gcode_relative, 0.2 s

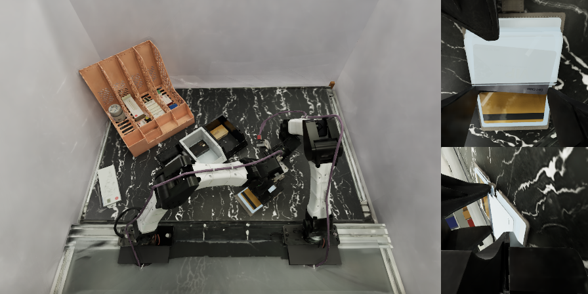R 230 -168 22, -48 70 -53, 34 -41 -85, 0. L 167 -127 27, 21 -34 -91, -81 -58 3, 85. Camera -182 10 962, 51 1 -86, 0 -100 -2

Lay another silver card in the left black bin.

T2 G91 G1 X-1.9 Y3.9 Z0.1 A-0.1 B0.2 C2.4 S79.9
